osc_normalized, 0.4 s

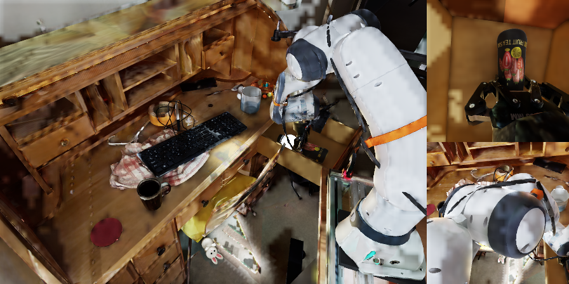R 168 -488 -132, -26 7 -96, 26 97 0, 67. Camera 297 453 750, 22 -68 -70, -95 -32 0

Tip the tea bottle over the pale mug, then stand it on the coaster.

[-0.078, 0.046, 0.413, -0.003, 0.001, -0.002, 0.39]
